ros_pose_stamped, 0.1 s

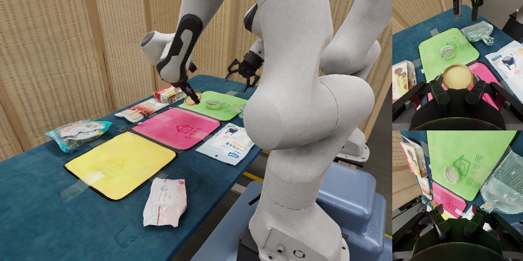R 410 -266 137, 34 54 -77, -83 -22 -52, 79. L 527 -110 104, -16 -57 -81, -89 44 -13, 74. Camera -68 691 520, 51 -70 -50, -81 -59 0
right_pose: {position: {x: 0.4098, y: -0.2664, z: 0.1372}, orientation: {x: -0.782, y: 0.525, z: 0.010, w: 0.337}}
right_gripper: {position: 0.0787}
left_pose: {position: {x: 0.5271, y: -0.1097, z: 0.1045}, orientation: {x: 0.484, y: -0.818, z: 0.215, w: 0.226}}
left_gripper: {position: 0.0745}

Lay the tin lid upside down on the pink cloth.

right_pose: {position: {x: 0.3756, y: -0.2551, z: 0.1322}, orientation: {x: -0.754, y: 0.609, z: -0.001, w: 0.245}}
right_gripper: {position: 0.0736}
left_pose: {position: {x: 0.5195, y: -0.0845, z: 0.1015}, orientation: {x: 0.482, y: -0.847, z: 0.157, w: 0.158}}
left_gripper: {position: 0.0345}
